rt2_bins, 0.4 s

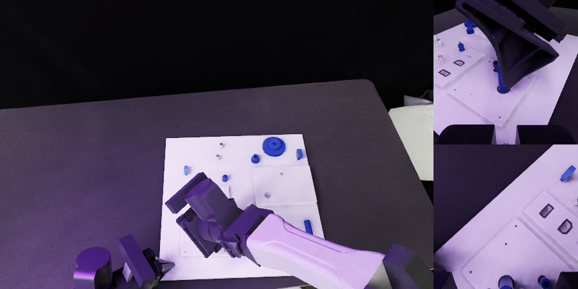R 290 2 50, 43 38 -82, 65 -76 -1, 33. L 248 89 16, 46 -81 -38, -87 -49 -2, 0. Camera 14 7 814, 57 -6 -82, -11 -99 0

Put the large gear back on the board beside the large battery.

0 128 128 126 128 128 128 143 128 128 128 128 128 128 255
